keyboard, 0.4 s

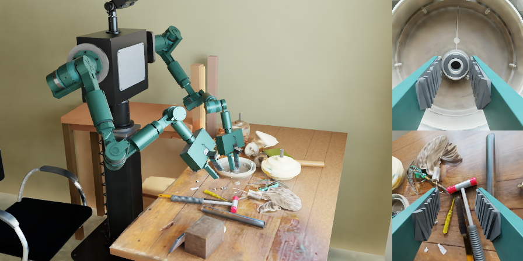R 81 726 1517, 60 80 3, -39 33 -86, 40. L 182 856 1855, 19 97 -17, -67 0 -74, 31. Camera 890, 0 34 94, 100 0 0

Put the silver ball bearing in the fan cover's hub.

R> x1 L> z15
